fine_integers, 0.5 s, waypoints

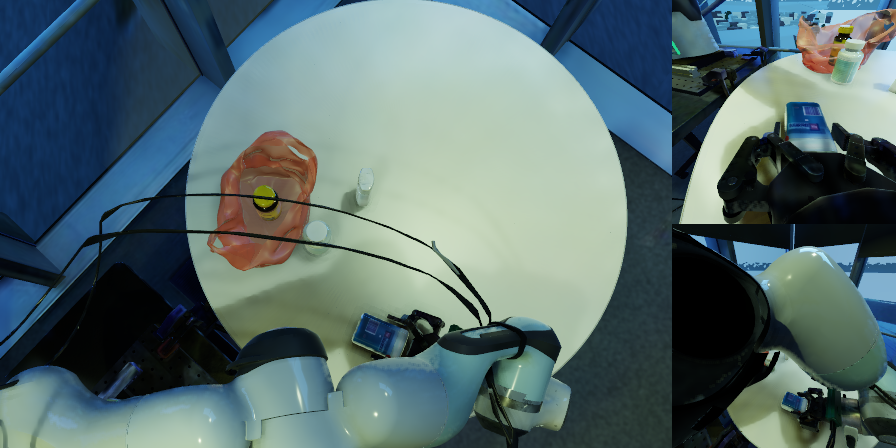R 433 -226 26, -27 86 -43, 95 30 -1, 77. Camera 334 -189 1182, 18 15 -97, 65 -76 0
43297,-22569,2650,-12559,-16996,-7807,7660

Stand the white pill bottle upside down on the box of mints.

44090,-24734,5346,-12495,-17032,-7743,8716
